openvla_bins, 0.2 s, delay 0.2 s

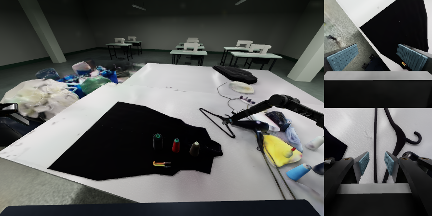R 493 109 841, -19 42 89, 92 -23 31, 37. L -497 80 359, 2 60 80, 76 -53 38, 84. Base. Camera 667, 0 -81 -59

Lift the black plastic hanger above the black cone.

124 134 136 126 127 129 120 128 128 128 128 128 128 255 128 128 128
